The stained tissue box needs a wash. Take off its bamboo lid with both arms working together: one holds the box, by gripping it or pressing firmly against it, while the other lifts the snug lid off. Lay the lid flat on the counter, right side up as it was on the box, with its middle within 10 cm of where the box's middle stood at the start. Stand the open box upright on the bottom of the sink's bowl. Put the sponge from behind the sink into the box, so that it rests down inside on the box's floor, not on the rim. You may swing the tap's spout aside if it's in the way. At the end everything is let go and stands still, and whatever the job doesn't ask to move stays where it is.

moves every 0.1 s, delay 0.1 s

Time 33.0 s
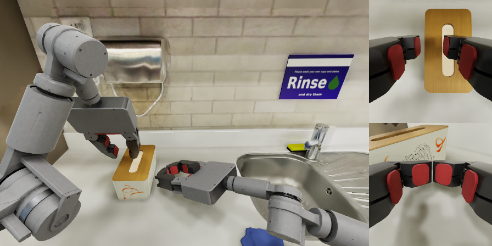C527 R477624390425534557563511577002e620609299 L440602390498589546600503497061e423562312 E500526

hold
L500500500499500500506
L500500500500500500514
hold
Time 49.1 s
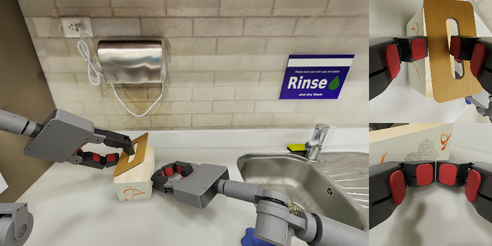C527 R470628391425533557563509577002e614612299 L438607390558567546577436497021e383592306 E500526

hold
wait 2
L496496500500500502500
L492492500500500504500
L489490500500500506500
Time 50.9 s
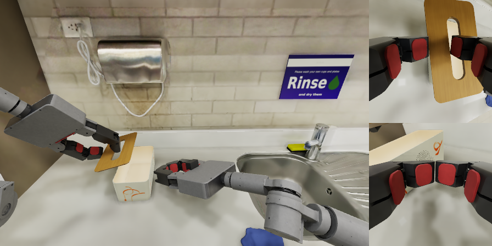C527 R476620389428537558567520571002e614608301 L422602390540579546590457496020e376575310 E500526

R501488496495504502500e487500503 L488501500500500505500
R501487496494504502500e484500503 L487500500500500506500
R501486496494504502500 L487500500500500506500e492491499
R501488496494504502500 L487500500500500505500e491492499
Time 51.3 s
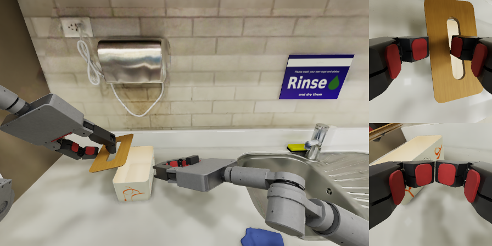C527 R476616388430540559570527566002e610608302 L417602390534582546593464496020e375572310 E500526

R500488497493505502514 L486502500501499505500
R498488497493505503507 L487503500502499505500
R498488497493505503506e478497504 L486503500502500504500
R499490498493504502500e478498502 L488503500502500504500
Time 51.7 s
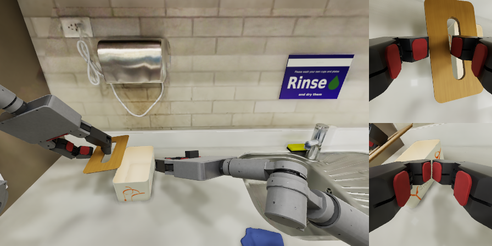C527 R476610386432544559574536557005e604604305 L412603390528584548595470496020e373571309 E500526

R497493498493504502522 L488504500502499504500
R497494498493505503522 L488506500502499505500
R496494498493505503500 L488506500502499505500
R497496499495503502507 L490504500502499503500
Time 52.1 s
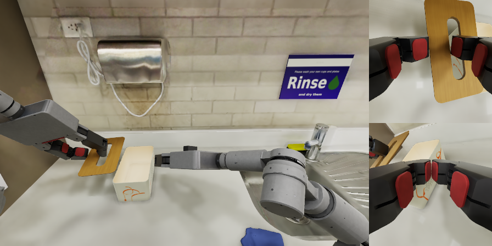C527 R475607386435548559576544548016e597602307 L407605390522584550597477496020e371573308 E500526

R497497500496503501534 L491503500501499503500e491502496
R497497500495503501528 L491504500501500504500e491501497
R497497500495503502500 L491503500502500503505
R497497500496503502500e489497500 L492503500502499503500
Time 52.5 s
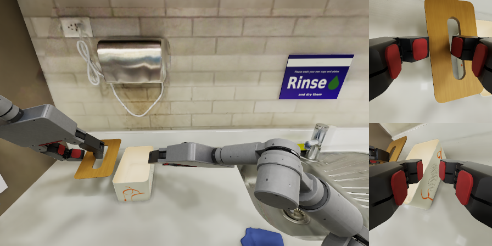C527 R474606385436551558577549541049e592599308 L403606389517584552598482497020e368574307 E500526

R498497499496503501500 L493503500
R498498499497502501500 L495502500501500502500
R497498500496503502526 L497501500
R496498500494504502526
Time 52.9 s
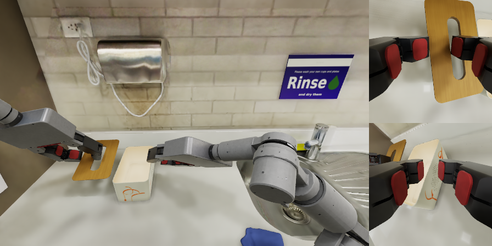C527 R473605385438553558577553535053e588597309 L401607389514583554599486497020e367576306 E500526

R495497499494504502500
R496497500495503502505
R497497500495503502519
R497498500495503502522
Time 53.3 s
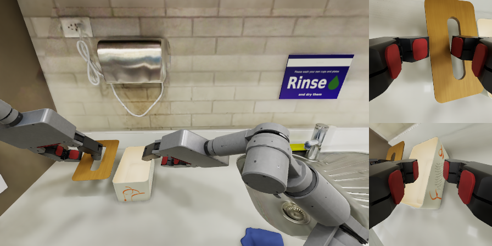C527 R471604385439556557577558526075e584593309 L400607389514583554599486497020e367576306 E500526

R496498499495503502500
R496498499495503501500
R496498500496503501500e498487505
R498498500498502501500e502491504
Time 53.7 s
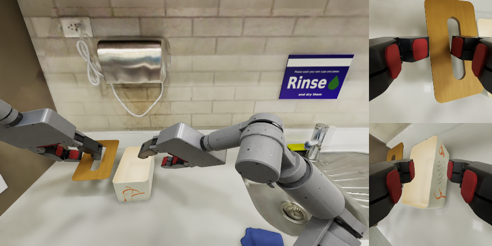C527 R469603385441559555577561518082e581590310 L400607389514583554599486497020e367576306 E500526

R498498499497502501527
R498498500496503502523
R497498500495503502505
R497498500495503501500
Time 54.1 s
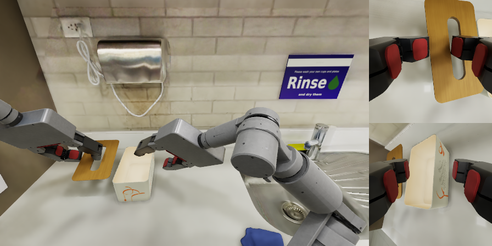C527 R469603385442561554576564511106e579587310 L400607389514583554599486497020e367576306 E500526

R496498499495503501500
R498498500497502501500
R500499500
hold
